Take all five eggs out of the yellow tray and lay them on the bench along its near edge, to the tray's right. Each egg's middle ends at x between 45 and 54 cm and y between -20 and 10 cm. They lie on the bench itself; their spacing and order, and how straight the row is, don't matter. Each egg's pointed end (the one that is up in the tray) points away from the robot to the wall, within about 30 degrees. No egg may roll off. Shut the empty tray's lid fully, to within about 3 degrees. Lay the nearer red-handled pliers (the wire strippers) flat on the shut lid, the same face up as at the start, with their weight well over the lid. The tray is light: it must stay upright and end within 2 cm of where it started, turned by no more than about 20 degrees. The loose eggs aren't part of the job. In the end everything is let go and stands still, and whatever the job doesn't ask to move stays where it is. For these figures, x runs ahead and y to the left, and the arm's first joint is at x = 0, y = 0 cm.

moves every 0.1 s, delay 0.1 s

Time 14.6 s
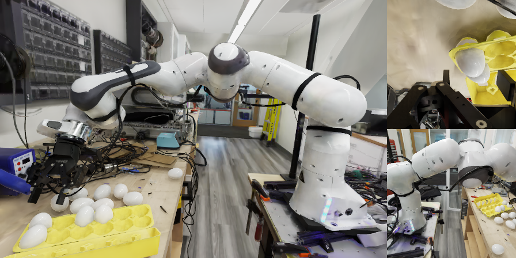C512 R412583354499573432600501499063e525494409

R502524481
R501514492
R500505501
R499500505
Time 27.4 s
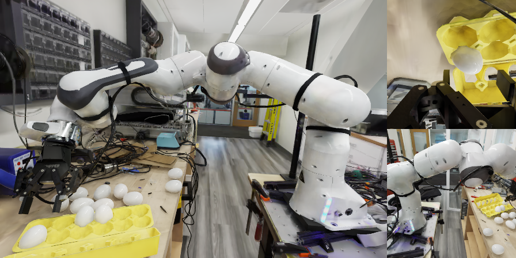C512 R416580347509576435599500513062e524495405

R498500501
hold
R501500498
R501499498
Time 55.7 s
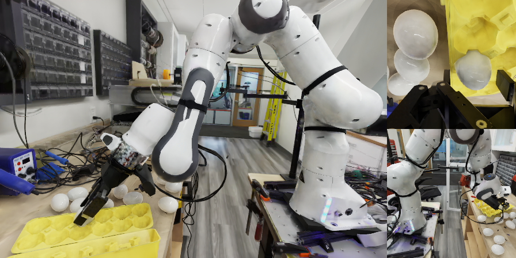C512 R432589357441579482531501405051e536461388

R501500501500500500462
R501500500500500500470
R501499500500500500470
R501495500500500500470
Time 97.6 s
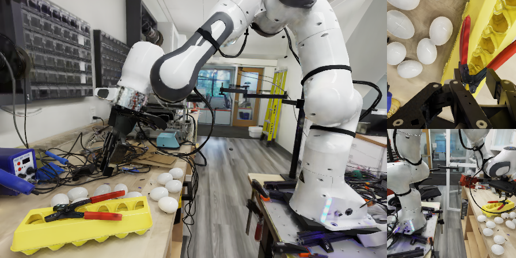C512 R446563367472594481557500418037e560442402

hold
hold
hold
hold
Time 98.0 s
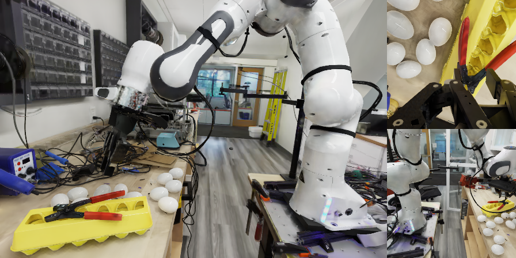C512 R446562367472594481558500418037e561442402

hold
hold
hold
hold
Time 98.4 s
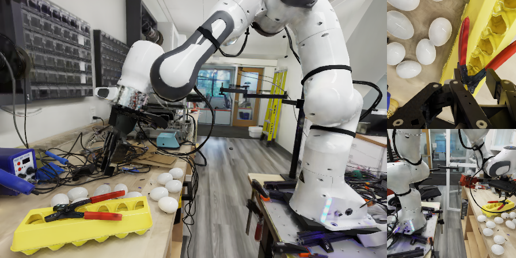C512 R446562367472594481558500418037e561442402

hold
hold
hold
hold
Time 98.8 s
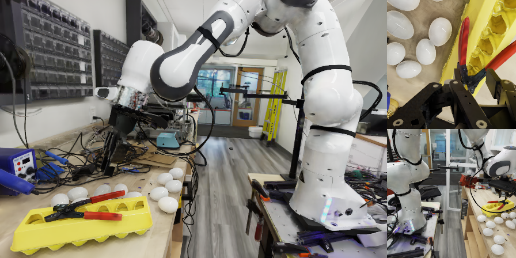C512 R446562367472594481558500418037e561442402

hold
hold
hold
hold
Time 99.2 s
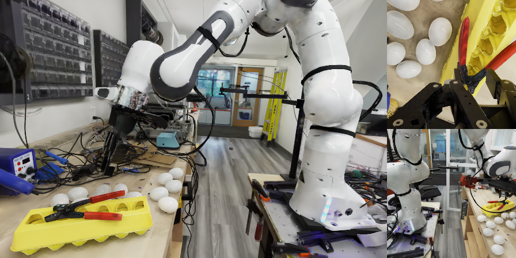C512 R446562367472594481558500418037e561442402

done
